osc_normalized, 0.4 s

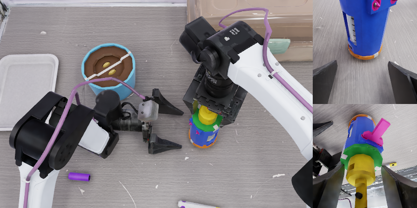R 304 -79 152, 8 -6 -99, -45 -90 2, 65. L 313 -11 34, -5 -100 -3, -100 6 0, 89. Camera 0 8 856, 42 4 -90, 2 -100 -4

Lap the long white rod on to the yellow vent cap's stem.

[-0.227, -0.039, 0.211, 0.024, -0.080, 0.378, -0.30, 0.000, 0.000, 0.000, 0.000, 0.000, 0.000, -0.99]
